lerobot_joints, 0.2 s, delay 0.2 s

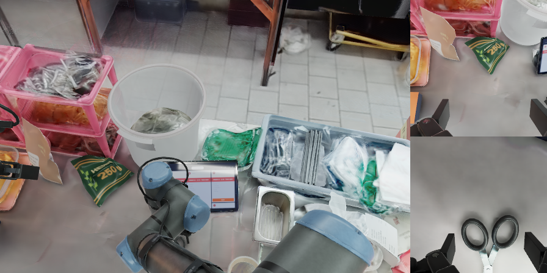R joints -36 -117 -104 -62 96 24, 399 56 17, -21 -12 -97, 48 -88 1, 76. L joints -45 -54 -111 -85 71 39, 372 368 413, 46 -1 -89, 3 -100 2, 88. Camera 16 -93 1121, 58 8 -81, 14 -99 0
{"right_j1.pos": -36.3, "right_j2.pos": -116.7, "right_j3.pos": -103.7, "right_j4.pos": -62.1, "right_j5.pos": 95.8, "right_j6.pos": 23.7, "right_grip.pos": 87, "left_j1.pos": -44.7, "left_j2.pos": -54.1, "left_j3.pos": -110.8, "left_j4.pos": -85.5, "left_j5.pos": 70.7, "left_j6.pos": 39.3, "left_grip.pos": 100}

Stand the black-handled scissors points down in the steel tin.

{"right_j1.pos": -36.6, "right_j2.pos": -117.1, "right_j3.pos": -104.1, "right_j4.pos": -61.2, "right_j5.pos": 96.2, "right_j6.pos": 25.4, "right_grip.pos": 87, "left_j1.pos": -44.7, "left_j2.pos": -54.1, "left_j3.pos": -110.8, "left_j4.pos": -85.5, "left_j5.pos": 70.7, "left_j6.pos": 39.3, "left_grip.pos": 100}
